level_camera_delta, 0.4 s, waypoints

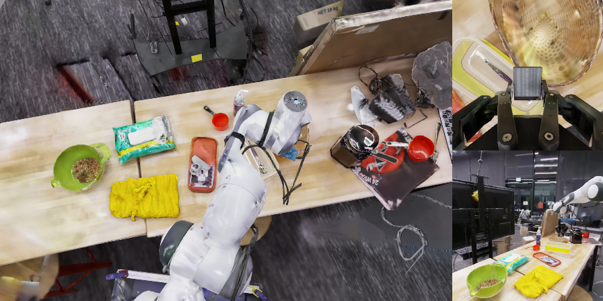R 185 1078 367, -1 100 0, 92 1 -40, 40. Camera 1216, 0 96 29, 100 0 0

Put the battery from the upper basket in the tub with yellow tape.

R458513463499574499461
